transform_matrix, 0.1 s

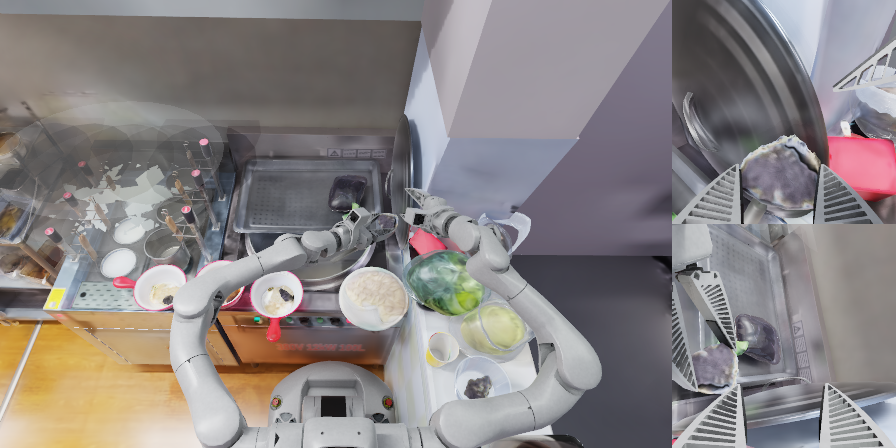R 685 -220 432, 76 33 -57, 63 -14 76, 70. L 685 -163 319, 56 -70 -44, -78 -63 2, 66. Camera -94 25 1429, 57 -2 -82, -1 -100 2
right matrix: -0.169 0.634 0.755 0.685 0.936 -0.138 0.325 -0.220 0.310 0.761 -0.569 0.432; gripper: 0.070
left matrix: 0.290 -0.776 0.560 0.685 -0.332 -0.630 -0.702 -0.163 0.898 0.018 -0.440 0.319; gripper: 0.066

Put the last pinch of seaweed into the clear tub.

right matrix: -0.170 0.634 0.755 0.685 0.935 -0.137 0.326 -0.220 0.310 0.761 -0.569 0.432; gripper: 0.071
left matrix: 0.256 -0.808 0.531 0.650 -0.346 -0.590 -0.730 -0.159 0.903 0.003 -0.431 0.319; gripper: 0.065
